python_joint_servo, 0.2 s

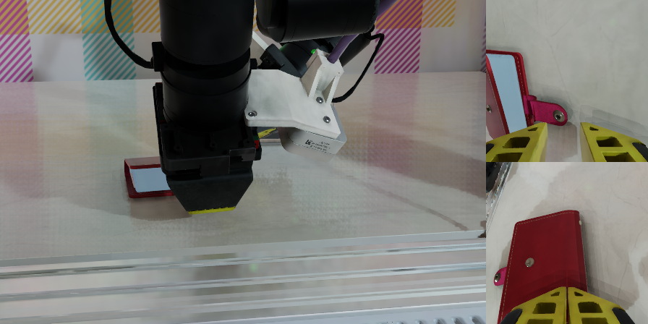R joints 31 117 60 -22 -58 -43, 235 0 31, -34 78 -53, 89 8 -45, 0. L joints -85 99 51 -37 -31 5, 108 25 28, 50 -3 -86, -86 -4 -50, 22. Camera -373 65 197, 94 -14 -30, -14 -99 0
right.servo_j([0.544, 2.037, 1.055, -0.385, -1.004, -0.752])
right.gripper.move(0.000)
left.servo_j([-1.490, 1.729, 0.893, -0.649, -0.533, 0.082])
left.gripper.move(0.022)

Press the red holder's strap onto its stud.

right.servo_j([0.545, 2.042, 1.040, -0.427, -0.973, -0.744])
left.servo_j([-1.493, 1.751, 0.898, -0.656, -0.554, 0.081])
